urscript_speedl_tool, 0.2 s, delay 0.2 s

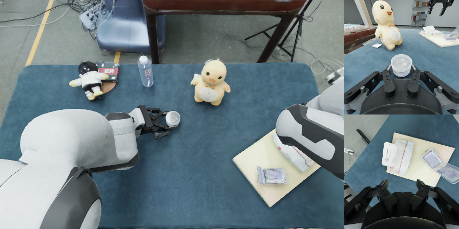R 428 695 242, 9 99 8, -66 12 -74, 85. L -8 817 323, 82 47 33, 37 1 -93, 54. Camera 851, 0 92 39, 100 0 0

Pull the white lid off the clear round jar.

speedl(in_tool([-0.092, 0.106, 0.001, -0.15, -0.22, -0.40]), a=5) # right
rq_move(0) # right
speedl(in_tool([-0.035, 0.101, -0.065, -0.08, -0.01, 0.04]), a=5) # left
rq_move(212) # left
